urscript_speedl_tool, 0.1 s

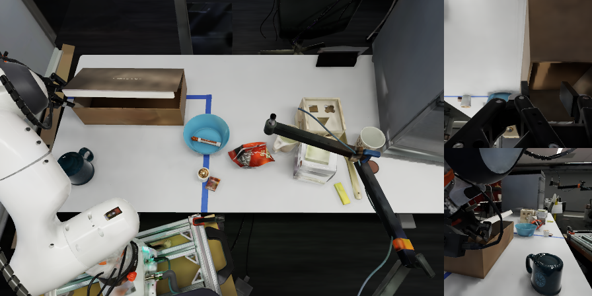R -555 861 636, 70 71 0, 0 0 100, 41. Camera 1012, 0 89 45, 100 0 0

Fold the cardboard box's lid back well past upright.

speedl(in_tool([0.002, -0.004, 0.003, 0.00, 0.00, 0.00]), a=5)
rq_move(139)
